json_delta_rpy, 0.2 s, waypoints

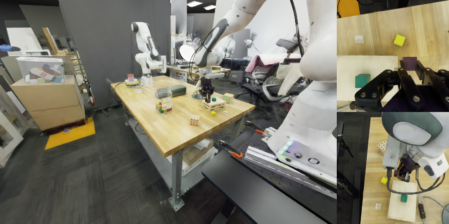R 495 -136 105, -32 7 -94, 23 97 0, 25. Camera 14 572 461, 71 -51 -49, -59 -81 -3

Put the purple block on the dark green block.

{"arm": {"position": {"x": 5.6, "y": -33.2, "z": 10.2}, "rotation": {"roll": 0.0, "pitch": 0.3, "yaw": 0.2}, "grip": 0.00}}
